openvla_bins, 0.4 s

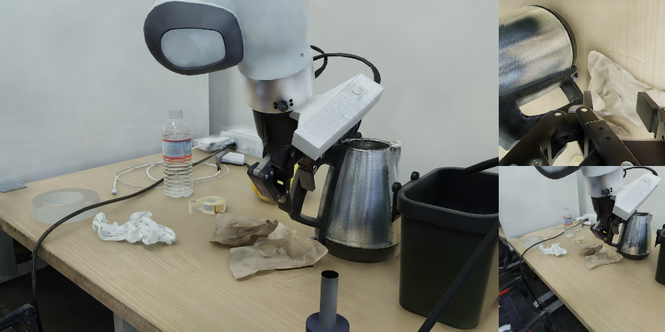R 68 40 733, 18 76 62, -66 56 -49, 48. Camera 384, 0 -96 -29

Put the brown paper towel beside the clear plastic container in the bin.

128 135 135 132 130 125 141
